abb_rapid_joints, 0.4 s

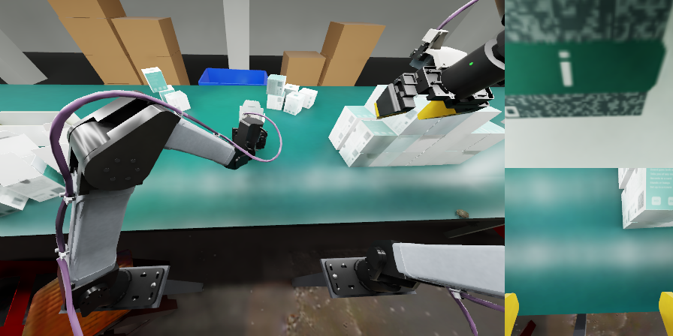R joints -13 77 97 -83 -6 -11, 274 -358 309, 46 -1 -89, -2 -100 0, 93. L joints -44 129 79 31 -37 -9, 490 -21 105, 96 -9 -27, -11 -99 -6, 82. Camera -12 -5 466, 64 -4 -76, -4 -100 2
T_ROB_R: MoveAbsJ [-13.3,77.4,97.3,-83.3,-5.6,-10.8], vmax, fine, tool0;
T_ROB_R: g_MoveTo 93.0;
T_ROB_L: MoveAbsJ [-43.9,129.4,78.7,31.2,-36.7,-8.9], vmax, fine, tool0;
T_ROB_L: g_MoveTo 82.0;

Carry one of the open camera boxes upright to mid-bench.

T_ROB_L: MoveAbsJ [-44.9,136.3,81.8,38.4,-37.8,-9.2], vmax, fine, tool0;
T_ROB_L: g_MoveTo 76.2;
